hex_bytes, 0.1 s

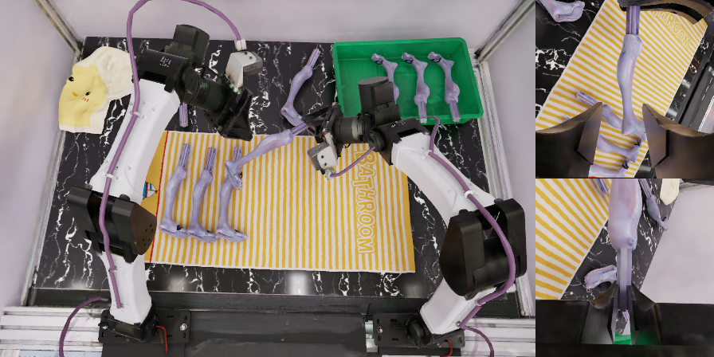R 95 771 381, -85 50 17, -38 -80 46, 12. L -46 718 345, 73 69 3, 45 -44 -78, 51. Camera 911, 1 95 31, 100 -1 0

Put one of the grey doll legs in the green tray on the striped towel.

8068027FF800800800FFF80080080080080080064B
